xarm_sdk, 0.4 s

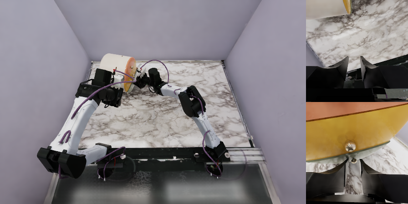R 502 156 76, 48 85 -23, 87 -49 -1, 35. L 255 241 208, 48 -17 -86, -34 -94 0, 38. Camera -113 44 852, 49 -1 -87, -1 -100 0
right.set_servo_cartesian([502.2, 155.6, 75.9, -177.6, -76.5, 58.2])
right.set_gripper_position(331)
left.set_servo_cartesian([255.1, 240.6, 207.8, -179.9, -30.4, -19.7])
left.set_gripper_position(368)

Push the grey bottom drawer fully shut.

right.set_servo_cartesian([505.0, 160.0, 74.8, -177.7, -76.5, 58.1])
right.set_gripper_position(330)
left.set_servo_cartesian([255.2, 240.5, 207.4, -179.8, -30.2, -19.8])
left.set_gripper_position(364)
